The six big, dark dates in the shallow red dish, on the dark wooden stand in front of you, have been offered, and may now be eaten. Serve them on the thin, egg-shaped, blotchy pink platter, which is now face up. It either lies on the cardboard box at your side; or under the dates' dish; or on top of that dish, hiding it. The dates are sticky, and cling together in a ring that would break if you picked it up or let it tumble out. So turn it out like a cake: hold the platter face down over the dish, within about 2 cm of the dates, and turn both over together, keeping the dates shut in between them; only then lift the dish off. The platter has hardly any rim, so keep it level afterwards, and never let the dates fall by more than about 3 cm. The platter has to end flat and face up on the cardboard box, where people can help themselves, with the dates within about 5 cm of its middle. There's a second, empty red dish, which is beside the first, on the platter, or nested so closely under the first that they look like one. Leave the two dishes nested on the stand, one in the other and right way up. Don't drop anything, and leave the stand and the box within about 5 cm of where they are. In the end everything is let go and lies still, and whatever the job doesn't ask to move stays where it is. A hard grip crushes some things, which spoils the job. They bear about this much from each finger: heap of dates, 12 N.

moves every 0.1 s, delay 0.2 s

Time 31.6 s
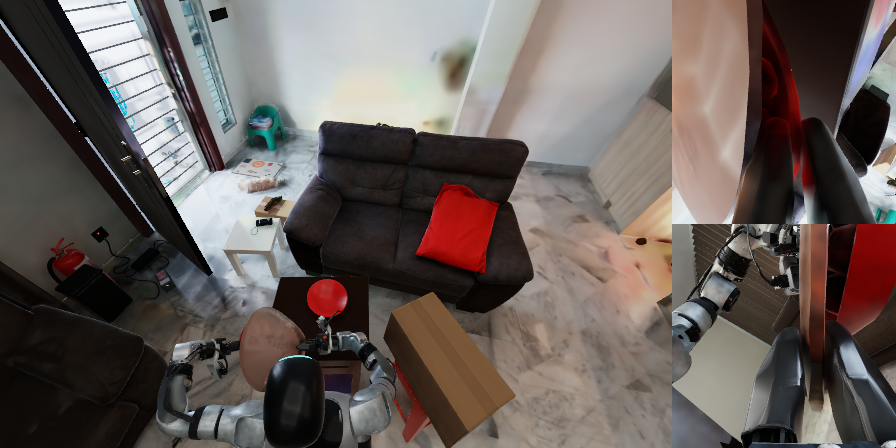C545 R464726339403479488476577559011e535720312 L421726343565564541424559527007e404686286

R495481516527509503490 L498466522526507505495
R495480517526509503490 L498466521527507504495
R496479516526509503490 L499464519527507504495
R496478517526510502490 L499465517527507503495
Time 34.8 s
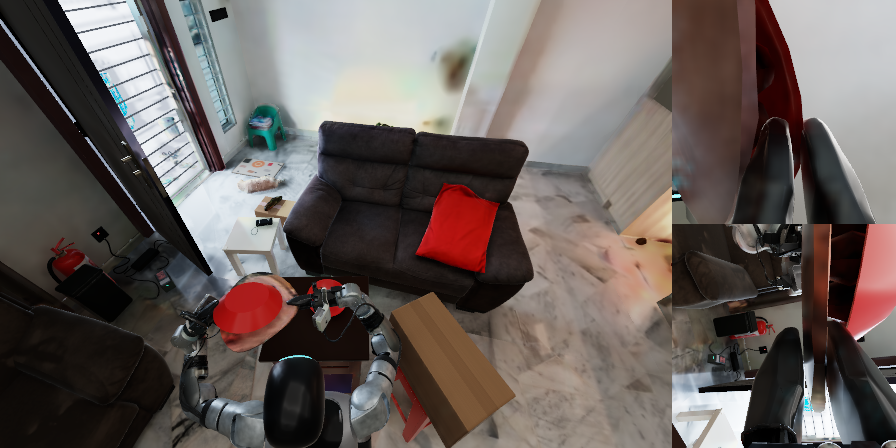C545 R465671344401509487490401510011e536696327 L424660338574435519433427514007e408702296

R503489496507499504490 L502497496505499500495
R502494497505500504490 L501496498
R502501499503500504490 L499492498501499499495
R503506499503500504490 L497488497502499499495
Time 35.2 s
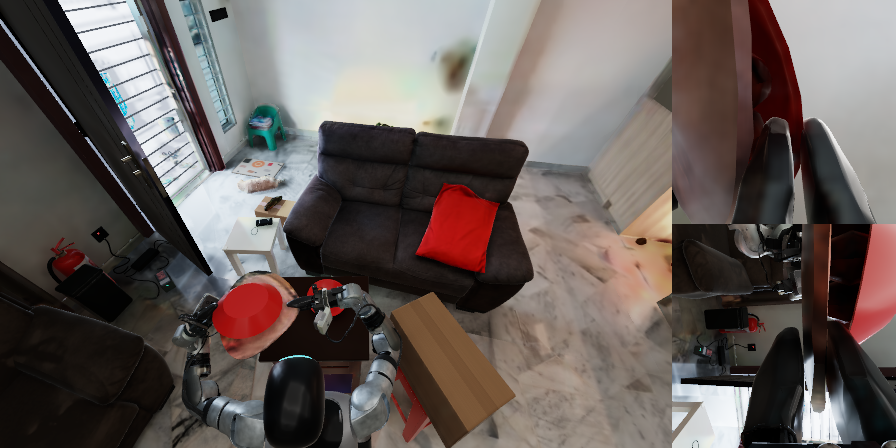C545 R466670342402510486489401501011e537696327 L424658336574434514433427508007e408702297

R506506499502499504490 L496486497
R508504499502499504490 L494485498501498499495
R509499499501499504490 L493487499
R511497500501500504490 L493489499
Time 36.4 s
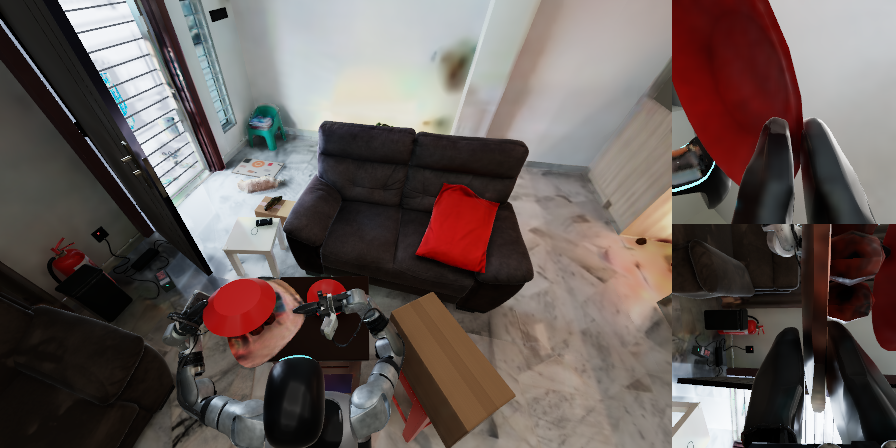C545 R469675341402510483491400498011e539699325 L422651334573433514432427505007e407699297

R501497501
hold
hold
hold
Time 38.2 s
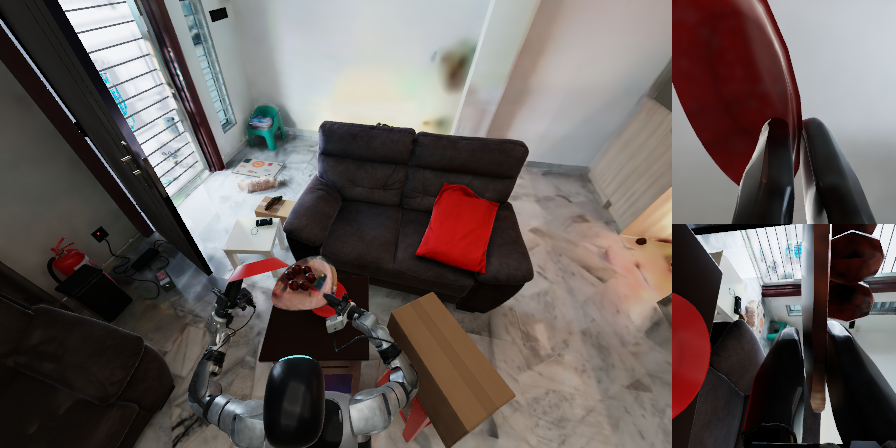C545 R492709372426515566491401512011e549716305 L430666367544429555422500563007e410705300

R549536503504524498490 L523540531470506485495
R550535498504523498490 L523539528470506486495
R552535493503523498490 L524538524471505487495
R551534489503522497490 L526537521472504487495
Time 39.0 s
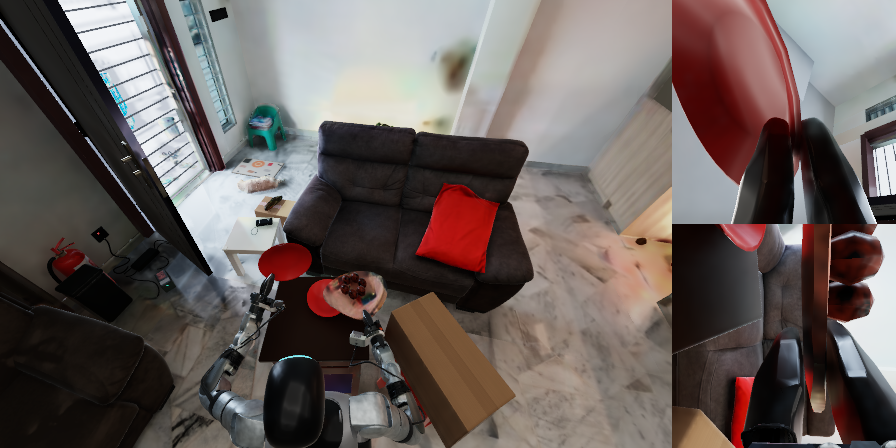C545 R529737369475515596497401515011e548722280 L445695387533472590438566543007e415709304

R549525467502521498490 L529536506472503490495
R548523464501521497490 L528535503472503491495
R546521461501521497490 L528534499472503491495
R546520459501522497490 L528533497473502491495
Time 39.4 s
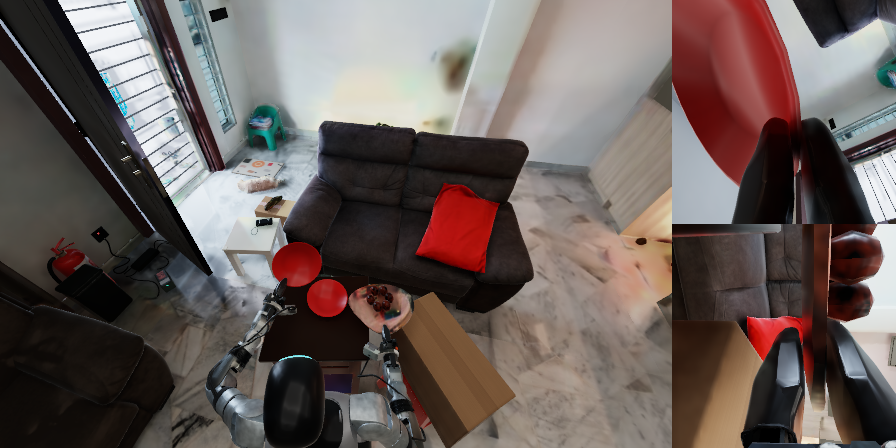C545 R546746360499515599501401515011e546723272 L453708390533498595446582520007e417710307

R545519455501523498490 L528533494472502492495e514507509
R544519452500523498490 L527532492472502493495
R542517449499523499490 L525529490472502493495
R541516448499524499490 L524527488472502493495
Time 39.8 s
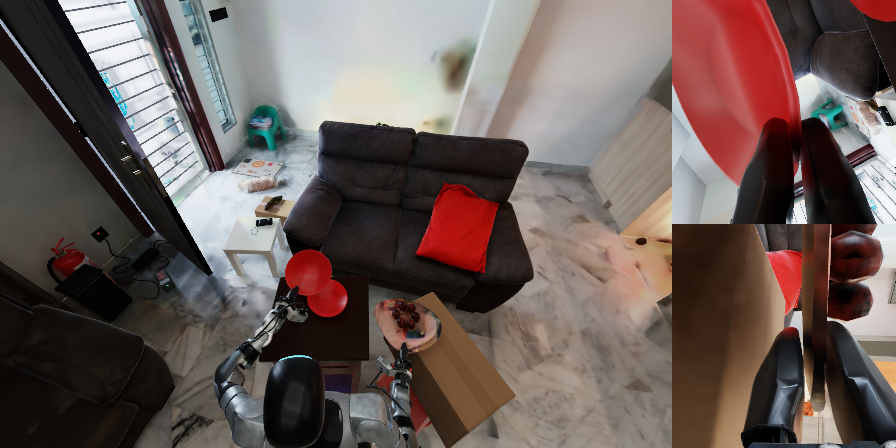C545 R565755343531513594504401512011e541723264 L463724389536532587454588486007e422712311

R536514449499523499490e483502488 L523525485473502493495
R532513450499522498490e483502490 L522523483474502494495
R525509456499518498490 L520519484478502495495
R521507461498515498490 L519515485481502495495
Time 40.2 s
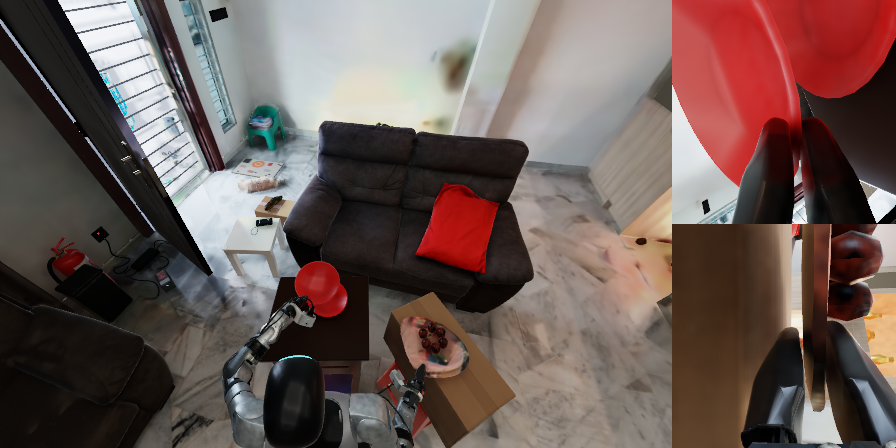C545 R579760327558513580509401510011e537723260 L470734385539558572459581458007e427713314

R515505469498512499490 L514509489486502496495
R510505475498509499490 L512505492490501497495
R504503485498504499490 L509500496495501498495
R500501492 L507497498498501498495
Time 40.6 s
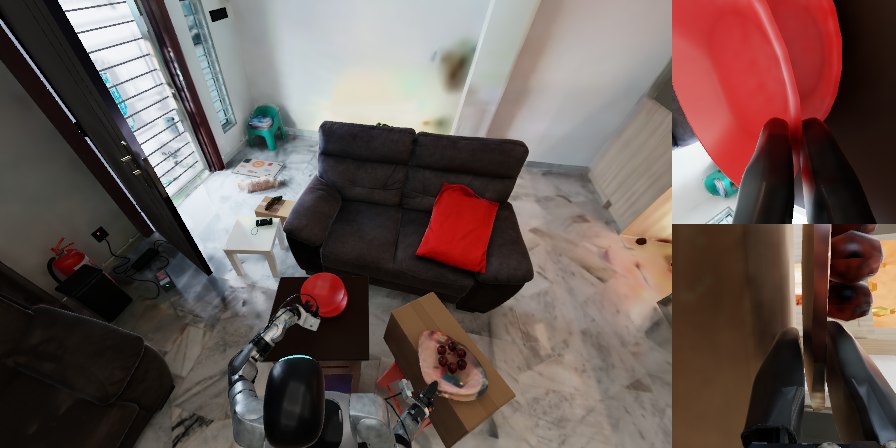C545 R586762317570513570510401508011e534724259 L474740381542569559461572444007e429713315

R498500496498499499490 L505495500
R497500497498498499490 L505494501
R497500497498498499490 L505494501
R497500498498498499490 L505494501
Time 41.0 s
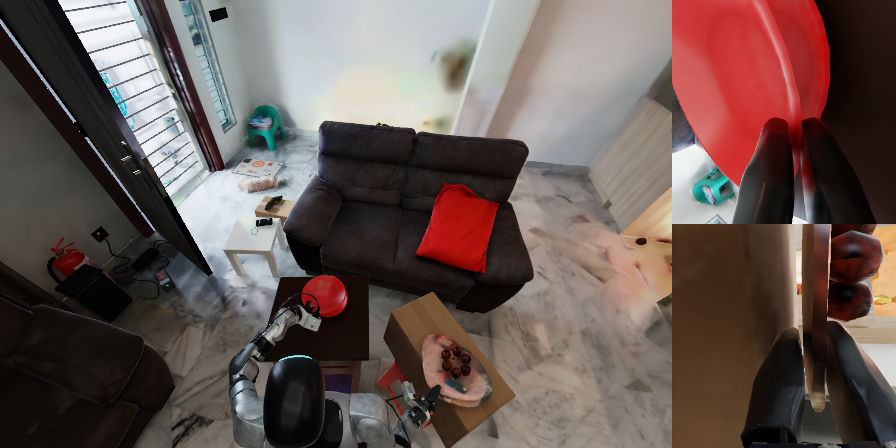C545 R587762315573513567510401508011e533724259 L474741380542571556461570440007e430713316

R497500499 L504495501
R497500501 L503495501
L502497501
L502498500
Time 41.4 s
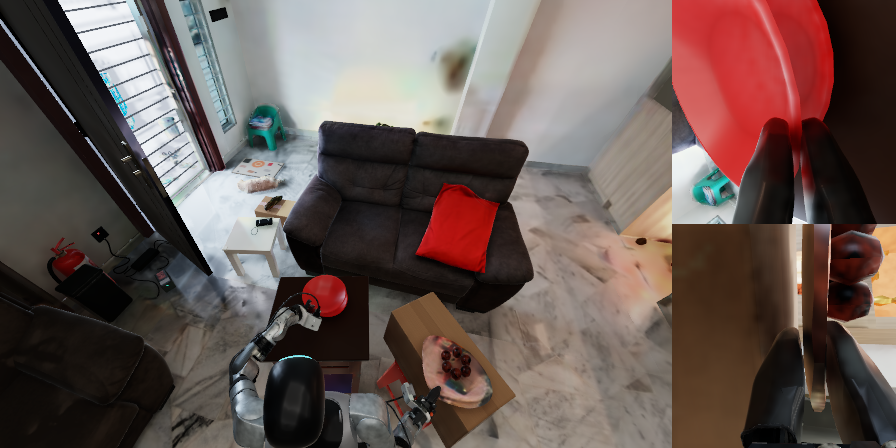C545 R587762314573513567510401509011e533724258 L475740380543571557461571441007e430713316

hold
hold
hold
hold
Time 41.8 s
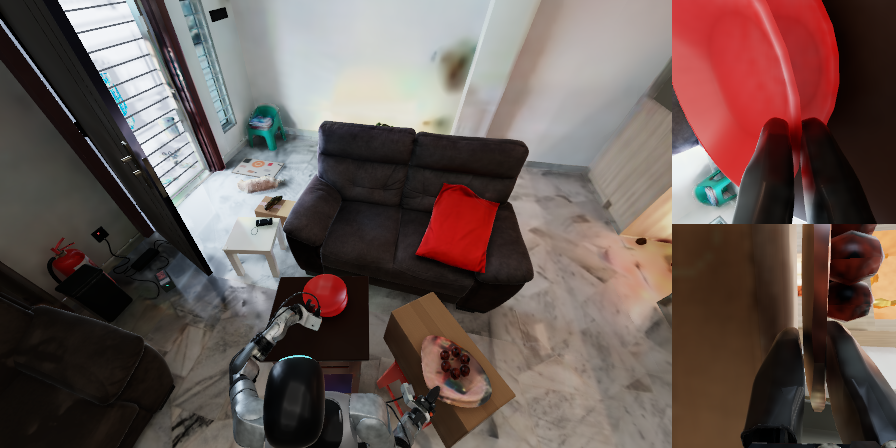C545 R586762314572513568509401509011e533724258 L476739380544570557461571442007e431713316

R501501501 L500502502
R502503503 L501504505500501501495
R503505504 L502509507
R504507503 L502514508500501502495
R504508501 L502519508
R503509500 L501521509
R503510499 L501521507
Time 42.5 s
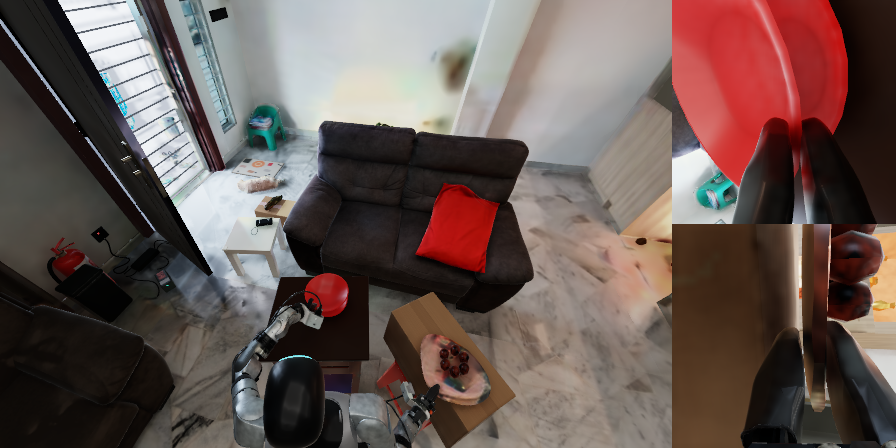C545 R587764316571513569509401509011e534725260 L478742383545570556461572442007e433713318

R503510498 L498520506
R503510498 L498517504
R502509498 L498514503
R502507498 L498511501
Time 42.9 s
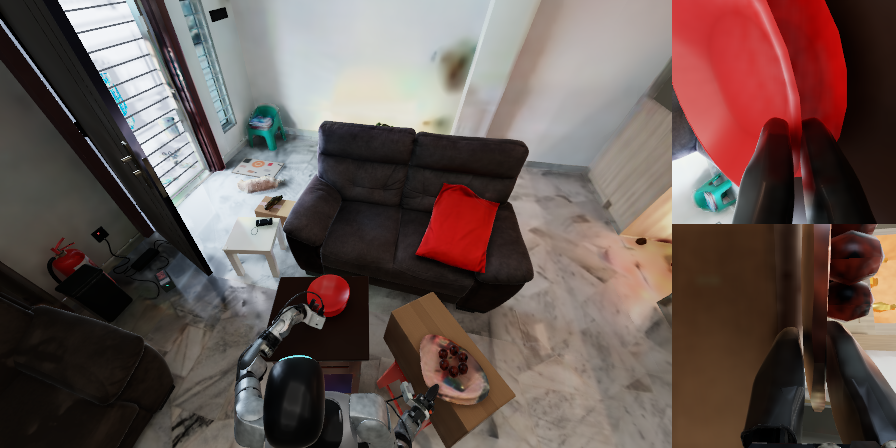C545 R587767316571513569508401510011e535726263 L479748385545570556461572442007e436713319

R502506498 L498509500
R502504498 L498506500
R502502498 L499505499
R502501499 L498504499
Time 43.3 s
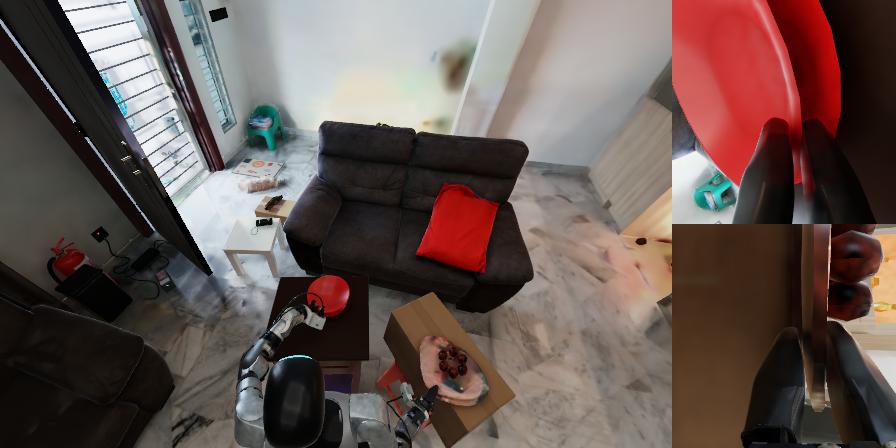C545 R587769316571513569509401510011e535726265 L479750385544569557461572442007e437713319

R502501499 L499504499
R502501499 L498504499
L498504499
L499503499
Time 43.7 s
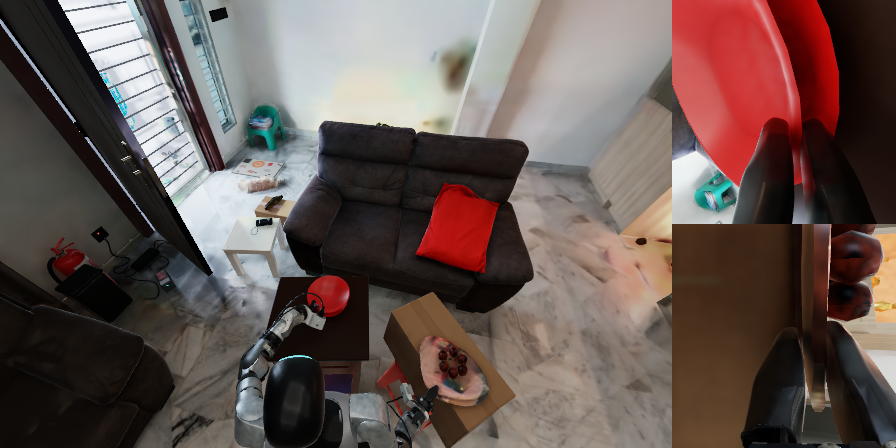C545 R587769316572513569509401510011e535726265 L479750385544569557461572442007e437713319

L498503499
L499502499
hold
L499502499
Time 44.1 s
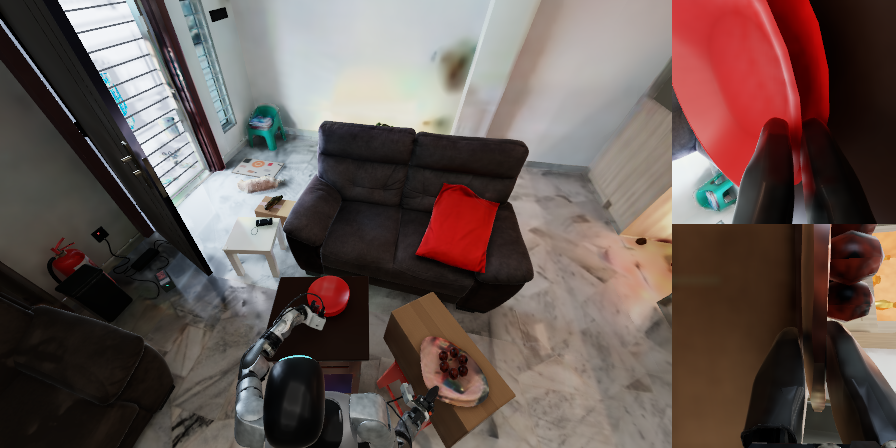C545 R588769316572513568509401510011e535726265 L479751385544570557460572443007e437714319

hold
R500501500
R500502500
R500502500499500500518 L500501500500501501514
R500501500499500500518 L500500500
R499502500499500500514 L501498501
R499504499 L501498501500500499493
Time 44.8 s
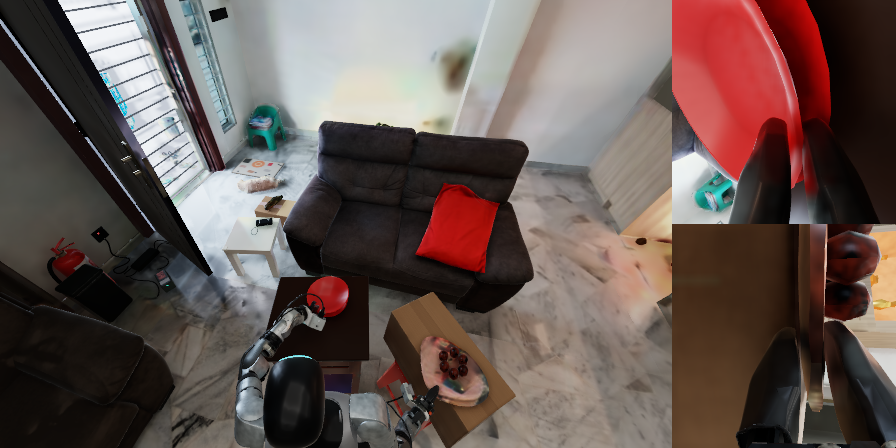C545 R588769316572512568508401509026e535727266 L478752385543571556459571442017e437714319

R495504496499499501500 L500496500500500499494
R492504494498498502500 L499494498
R488502491499497501500 L497491496501500499505
R484501492500495502500 L496489494501500499505
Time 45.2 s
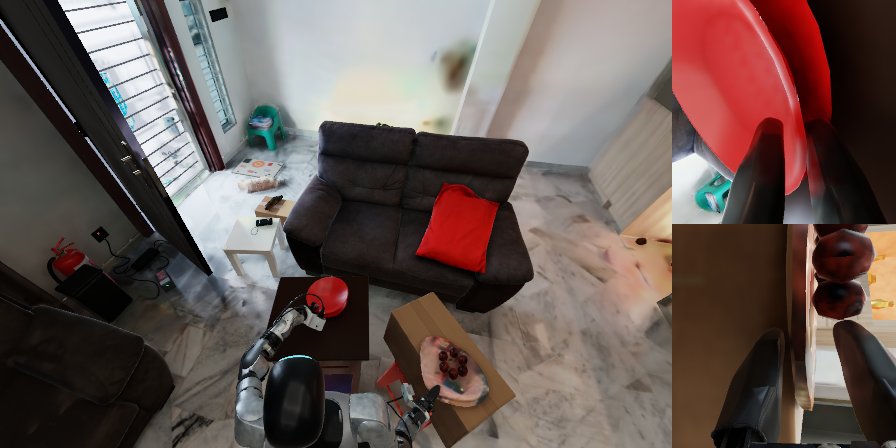C545 R588769315572512568507401509028e535726264 L478751384543571555458570442013e436714318

R480501489500494502500 L494485492501500499507
R478499488500494501500 L494482490
R477499489501494501500 L496478489
R478499489501494501500 L495477489501500497500
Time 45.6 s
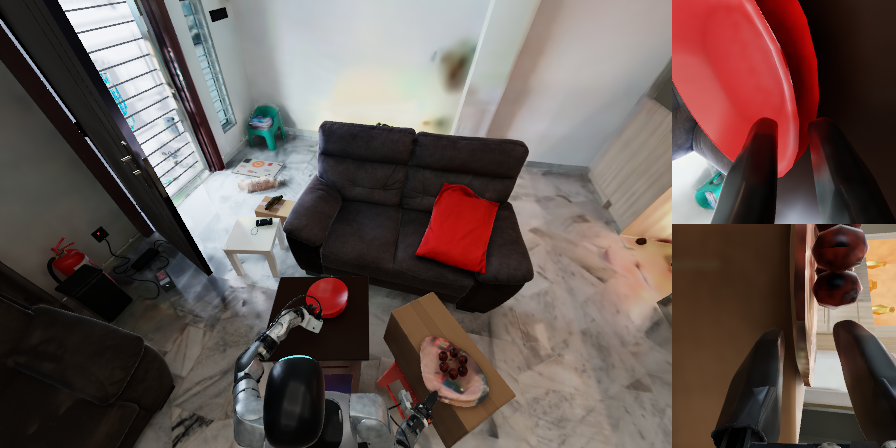C545 R584768311569512571508401510028e534725260 L475750382542572555457569442019e433714317

R480500490500494502500 L495478490
R481501490500495502500 L497480490501500497500
R483501492500496501500 L497482492
R486502492500496501500 L498484493
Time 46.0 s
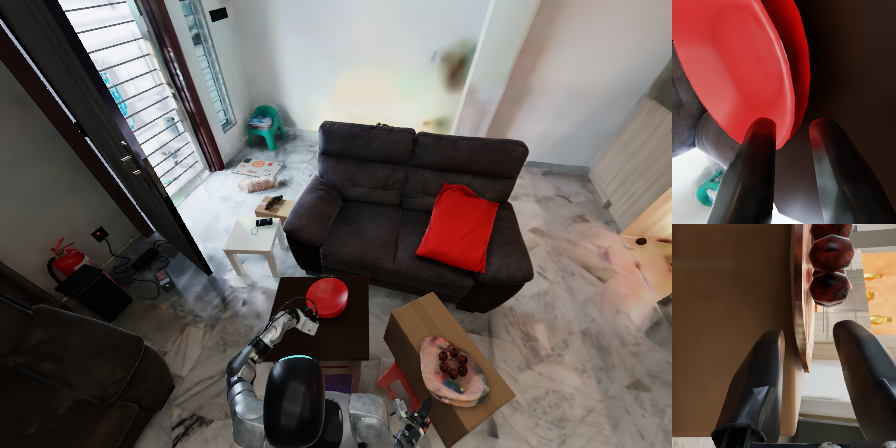C545 R577767306565512575507401509028e531722255 L472743377542572556457570442020e427714314

R490502495499497501500 L500487497
R493503497 L501492499
R496503498 L502495501
R497503498 L501495501
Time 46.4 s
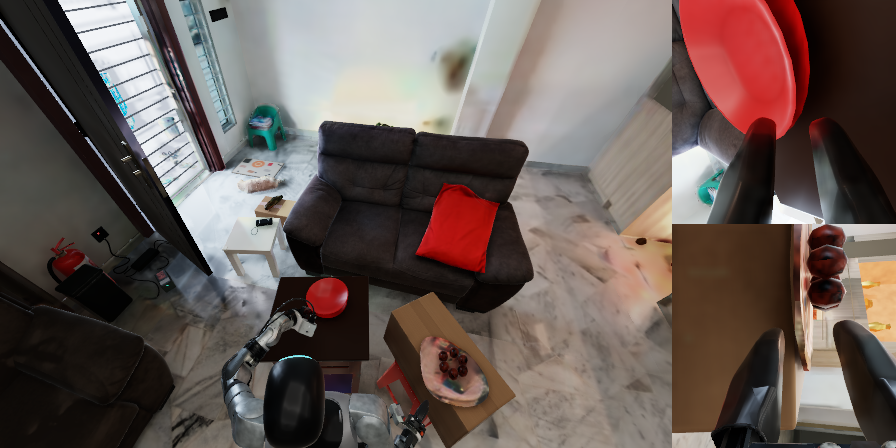C545 R575767304562511577507401508028e530721254 L471741375542571556458570443020e425713312

R497504498 L501495501
R497504497 L501495501
R497503498 L501496501
R498502498 L500498501
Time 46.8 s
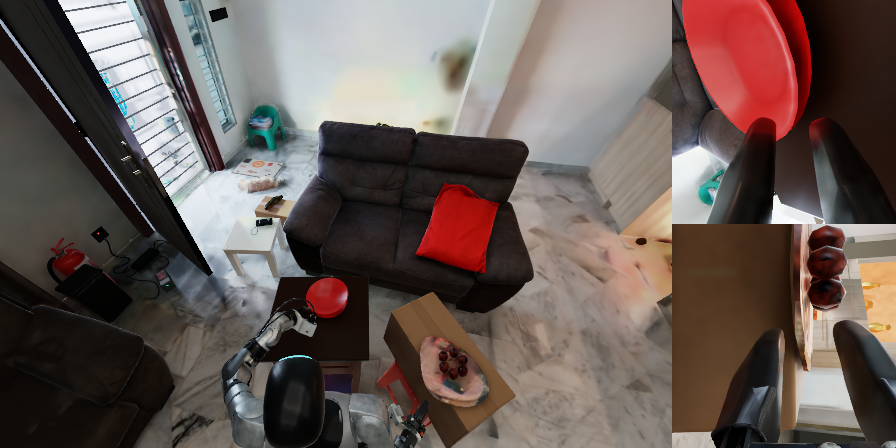C545 R574767304562511578507401509028e530721253 L471740375543571556458571443020e425713312

hold
hold
hold
hold
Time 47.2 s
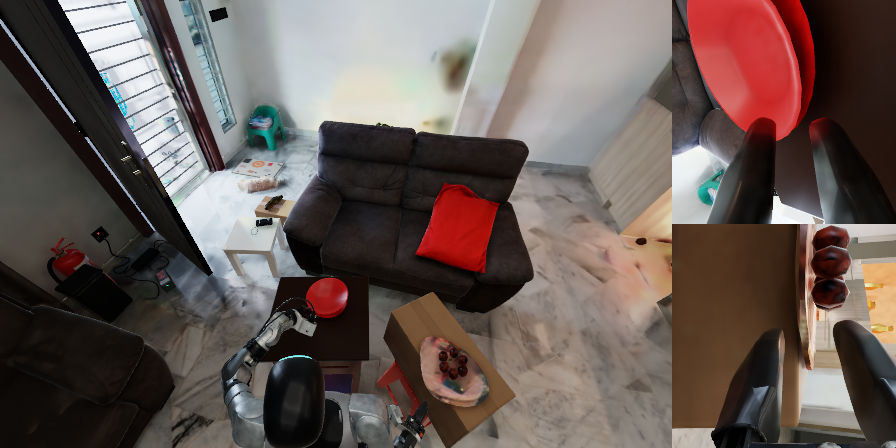C545 R574768304562513578508401510028e530721253 L471739375543570556459571443020e425713312

hold
hold
hold
hold
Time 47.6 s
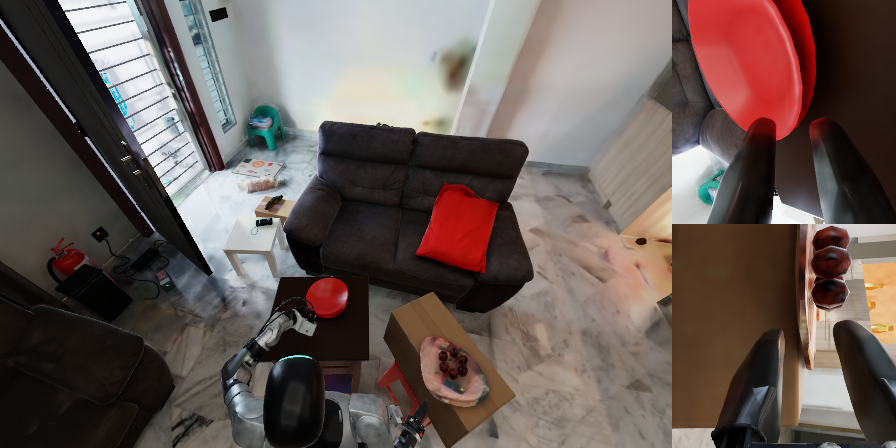C545 R574768304562513578508401510028e530721253 L471739375543570556459571443020e425713312

hold
hold
hold
hold
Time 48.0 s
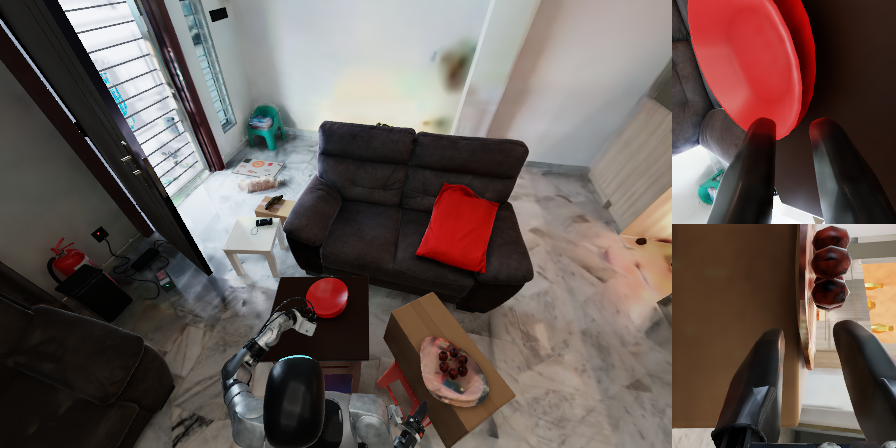C545 R574768304562513578508401510028e530721253 L471739375543570556459571443020e425713312

hold
hold
hold
hold
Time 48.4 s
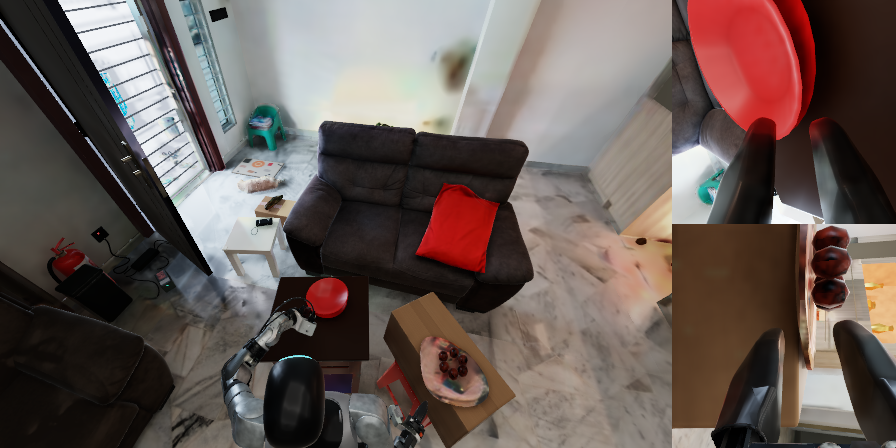C545 R574768304562513578508401510028e530721253 L471739375543570556459571443020e425713312

done
